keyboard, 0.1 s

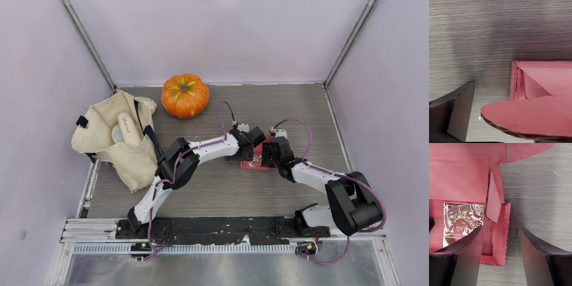R 222 931 460, -8 71 70, 100 7 5, 46. L 85 942 469, -1 89 46, 100 2 -1, 66. Camera 962, -2 87 50, 100 2 0

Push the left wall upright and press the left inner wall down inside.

R> d1
